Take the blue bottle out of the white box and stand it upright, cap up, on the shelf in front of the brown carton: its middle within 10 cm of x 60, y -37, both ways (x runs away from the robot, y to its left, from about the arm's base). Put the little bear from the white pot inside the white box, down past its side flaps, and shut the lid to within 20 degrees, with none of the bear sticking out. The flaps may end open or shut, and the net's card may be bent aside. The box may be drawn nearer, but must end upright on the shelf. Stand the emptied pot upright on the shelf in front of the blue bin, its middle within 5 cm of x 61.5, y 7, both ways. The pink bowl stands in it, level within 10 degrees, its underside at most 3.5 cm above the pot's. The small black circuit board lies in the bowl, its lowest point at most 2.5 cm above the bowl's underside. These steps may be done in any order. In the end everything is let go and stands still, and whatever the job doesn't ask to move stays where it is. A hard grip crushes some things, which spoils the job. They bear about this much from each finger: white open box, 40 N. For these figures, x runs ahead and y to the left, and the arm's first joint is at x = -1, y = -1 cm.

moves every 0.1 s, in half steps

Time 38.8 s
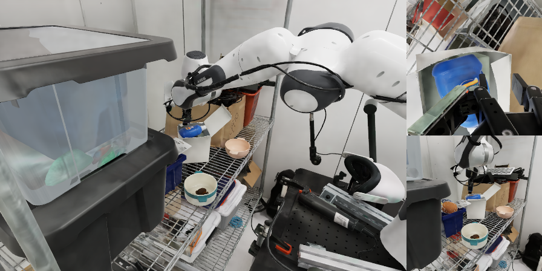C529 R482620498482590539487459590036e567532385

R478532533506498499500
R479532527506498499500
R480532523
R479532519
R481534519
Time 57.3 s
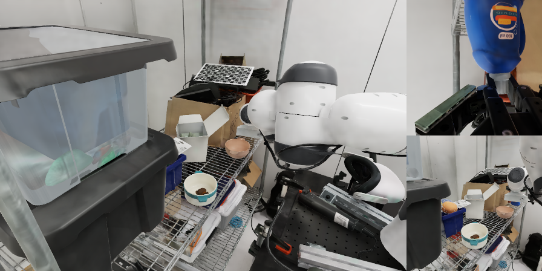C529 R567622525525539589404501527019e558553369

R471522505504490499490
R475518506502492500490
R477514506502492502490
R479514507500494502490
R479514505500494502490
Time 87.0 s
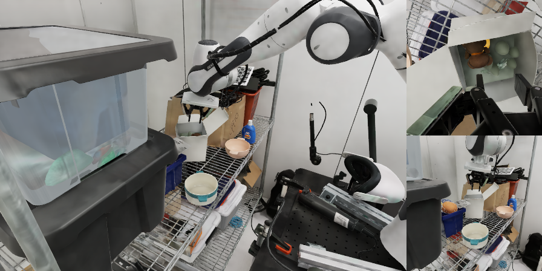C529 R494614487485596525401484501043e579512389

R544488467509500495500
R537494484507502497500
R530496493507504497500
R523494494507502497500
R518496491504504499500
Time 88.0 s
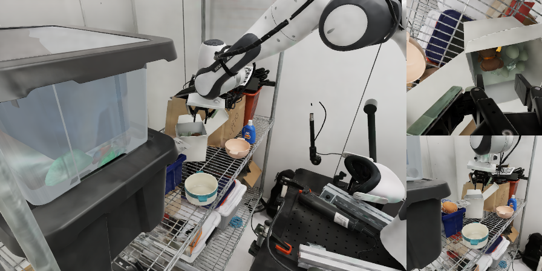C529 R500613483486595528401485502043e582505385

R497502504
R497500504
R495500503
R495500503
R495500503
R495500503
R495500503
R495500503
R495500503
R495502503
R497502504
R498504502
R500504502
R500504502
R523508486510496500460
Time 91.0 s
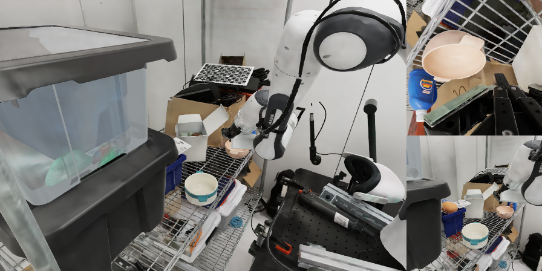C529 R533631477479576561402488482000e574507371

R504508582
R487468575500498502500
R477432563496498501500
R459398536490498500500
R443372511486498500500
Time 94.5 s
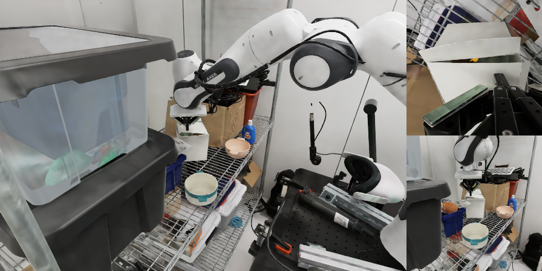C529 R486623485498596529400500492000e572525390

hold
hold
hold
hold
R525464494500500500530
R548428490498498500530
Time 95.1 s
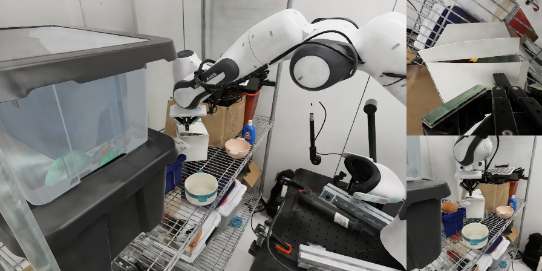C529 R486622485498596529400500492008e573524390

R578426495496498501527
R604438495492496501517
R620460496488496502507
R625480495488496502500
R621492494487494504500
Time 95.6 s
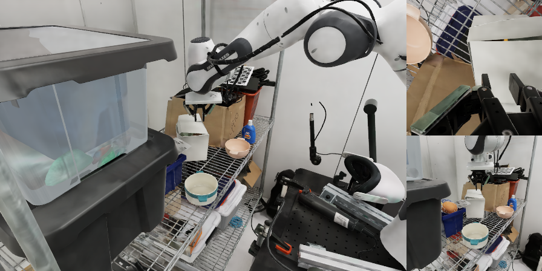C529 R501614490498597524400500490029e580513391

R615496489487494506500
R582496481491496507500
R580492483491496507500
R582492483491494505500
R593492487491494507500
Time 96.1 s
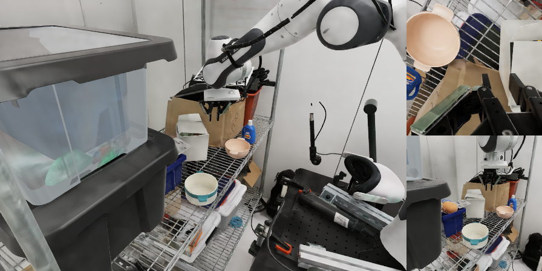C529 R516615492496598517401498488029e587506393

R575490488493496505500
R581492489493496505500
R583492490493496505500
R595496492491494507500
R575494488493496505500
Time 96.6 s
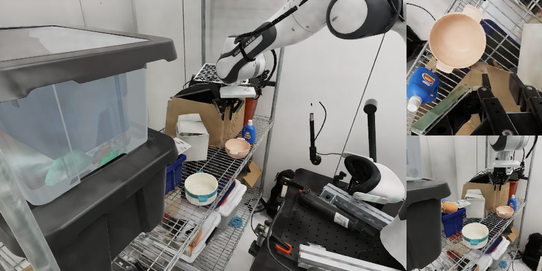C529 R531616495494599512401496485029e593502396

R577502489493496505500
R579512487491496505500
R585522488489496504500
R589538491489496504500
R585550492489496504500
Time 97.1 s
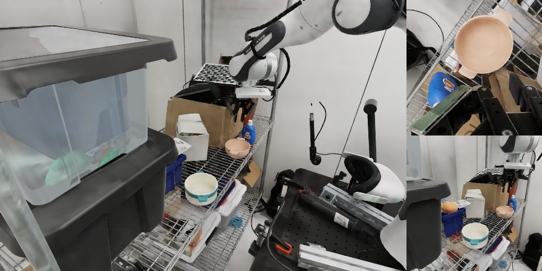C529 R545620497492600505402493483029e598501399

R575556490491496505500
R553546489493496503500
R538548490
R526544492498498502500
R521544493
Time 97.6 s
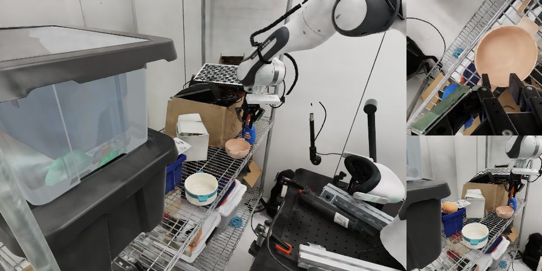C529 R553629496491600499402491481029e601503403

R521540495
R520534499502500502500
R518528499
R516522499
R514520498502500500500
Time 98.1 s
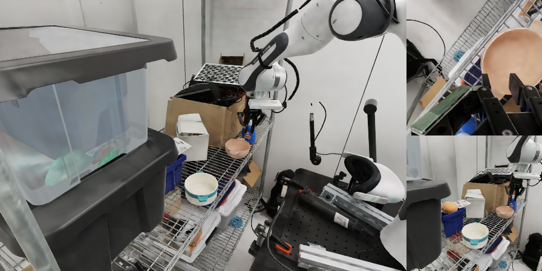C529 R556634497490599497402490480029e602506406

R514520498
R512520498
R510516500
R508510499
R506506501
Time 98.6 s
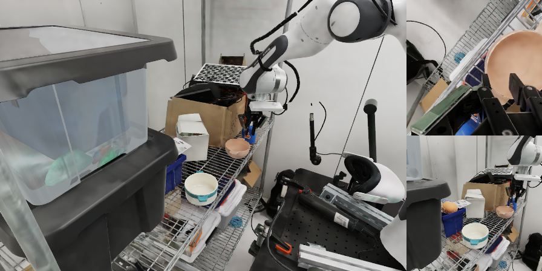C529 R557637496491600497403490480029e602507406

R506504501
R506504501
R506504501
R507504497
R505502495
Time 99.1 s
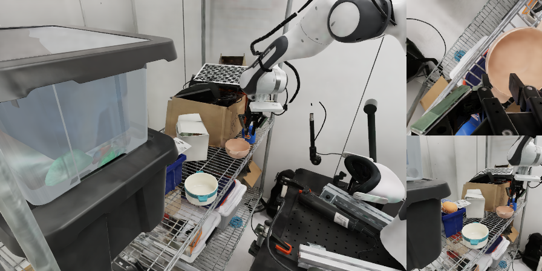C529 R557637497490600498402490480029e602507407

R505500493
R503498494
R503496494
R501494496
R501494496
R501492496
R501492496
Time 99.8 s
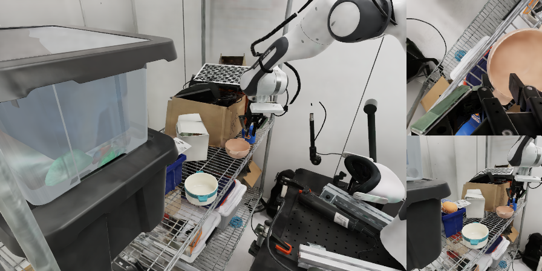C529 R558638497490600499402490480029e602507406

R500494498
R500496498
hold
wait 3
R500524502
R500544502498500500500
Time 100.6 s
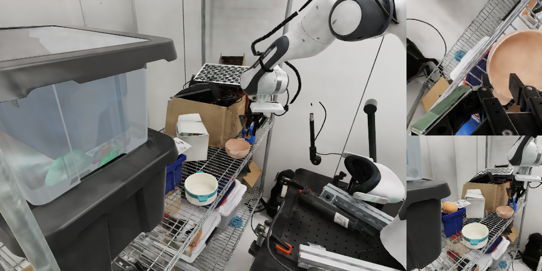C529 R558637496490600498402490481029e602506406

R499558504
R498564510
R497558516
R495550519
R492542521
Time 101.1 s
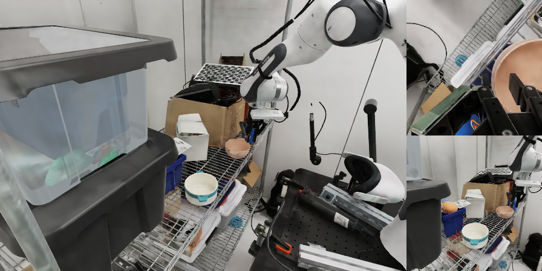C529 R559645494491600497402490481029e601509408

R490538523
R490536525
R492536525
R492536525
R492536523
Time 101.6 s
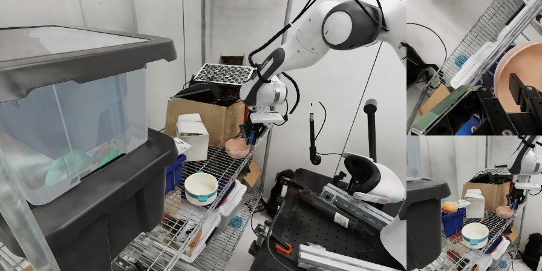C529 R559649494491600497402490481029e600512409

R490530523
R490524523
R490518523
R492516523
R492516523
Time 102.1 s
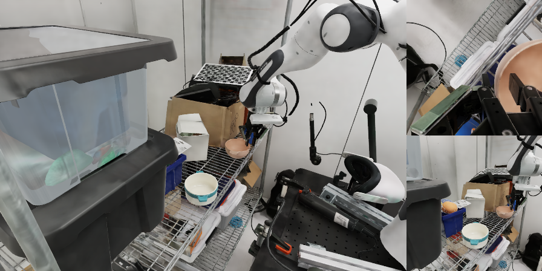C529 R559650495491600497402490481029e600513410

R493516519
R495514515
R497508508
R497502504
hold
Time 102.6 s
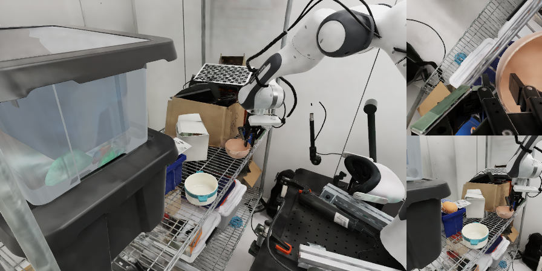C529 R558653497490600498402490481029e599516412

R500494498
R501496496
R503496496
R503496494
R503496494
R503496494
R503496494
R503496494
R503496494
R503496494
R503496494
R503496494
R503496496
R501498496
hold
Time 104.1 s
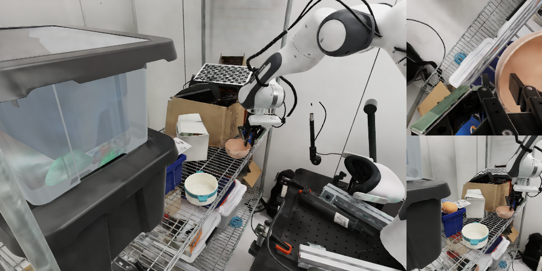C529 R558652497490599498402490481029e599516411

hold
hold
hold
hold
R500500500500498500470
R500500500500498500470
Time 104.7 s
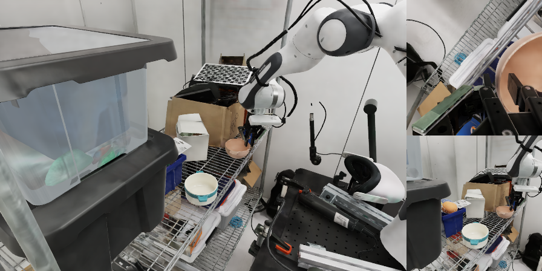C529 R558652497490599498402490480021e599515411

R500500500500500500474
R500500500500500500484
R500500500500500500494
hold
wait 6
R491462482
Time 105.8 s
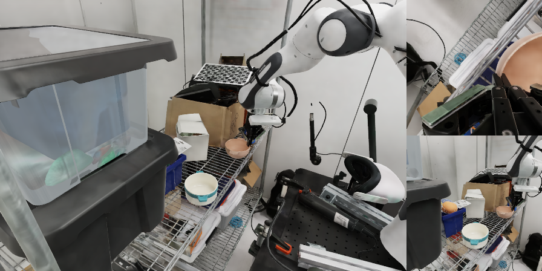C529 R558652497490599498403490480003e600514411

R482422464500498500497
R472414440500494500497
R467418419498490500497
R471436410498488498497
R474456404499486496497
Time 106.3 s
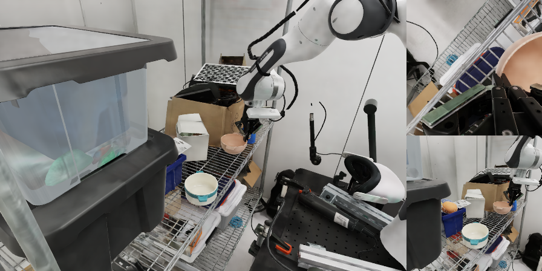C529 R551640487488599497404488475003e600505404

R476468405501484496497
R475474411503484496497
R472476416505482497497
R467476419505482497497
R466478423505482497497
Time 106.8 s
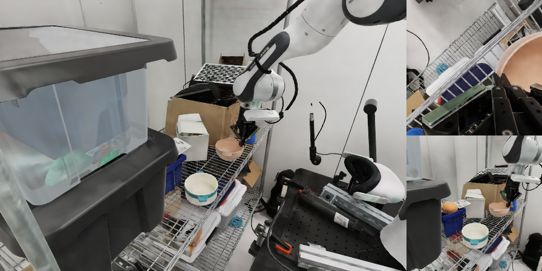C529 R543635469489599493407487466003e600497395

R460480424507482497497
R457484428507482497497
R455486430507484497497
R452488433507484497497
R448490434507486497497
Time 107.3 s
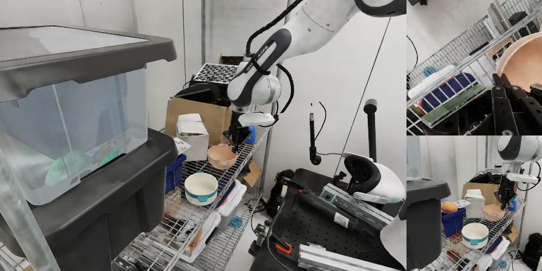C529 R534633453489599492412487455003e598494389

R446492438507488497497
R444496438507488497497
R441498441507490497497
R444498446507490497497
R457498464507494497497
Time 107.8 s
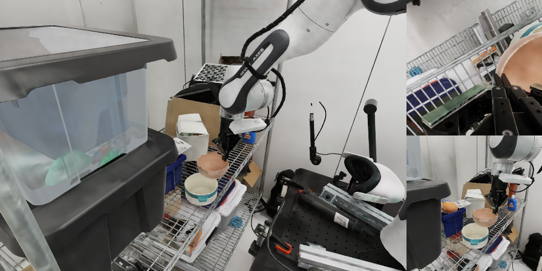C529 R523633439490599491417487446003e595493384

R464498474509496497497
R468498483508498499497
R470500485506498499497
R472500487506498499497
R475500490507500497497
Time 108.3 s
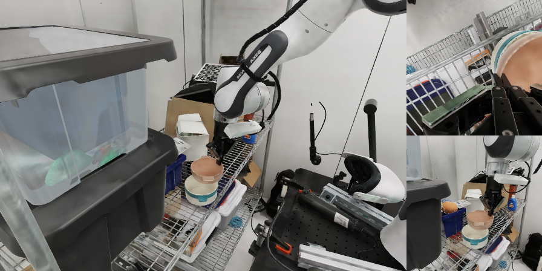C529 R518633433491599491420487442003e594493382

R477500494507500497497
R478502496507502497497
R478502498506502499497
R478502500506502499497
R477502502506502499497
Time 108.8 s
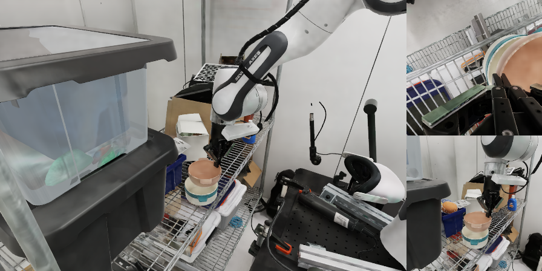C529 R516633430491599491421487440003e593493381

R481502505506502499497
R484502510506504499497
R486502514506504499497
R487502514507504497497
R487502514507504497497
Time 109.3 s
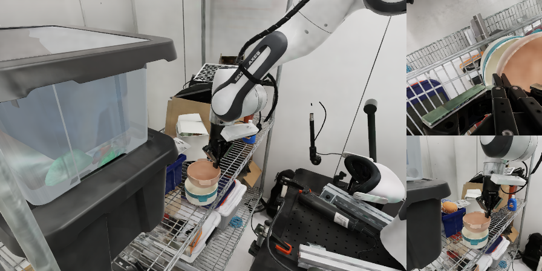C529 R515633429491599491421487440003e593493381

R487502514507504497497
R487502514506504499497
R490504512
R494506511
R496508510
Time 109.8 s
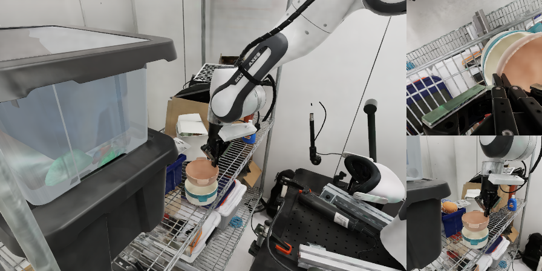C529 R514633430491599494420489441003e592493381

R499506506
R499506504
R500502500
hold
hold
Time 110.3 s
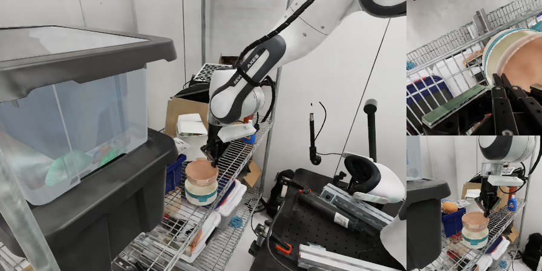C529 R513634431492599494420490441003e591494381

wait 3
R500518502
R500534502
R499546504
R499548504
R495542505
R493534505
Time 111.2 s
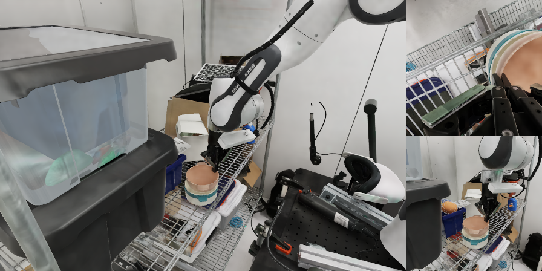C529 R514640431492600495420491441003e589497383

R493526503
R493522503
R494522501
R494522501
R494522501
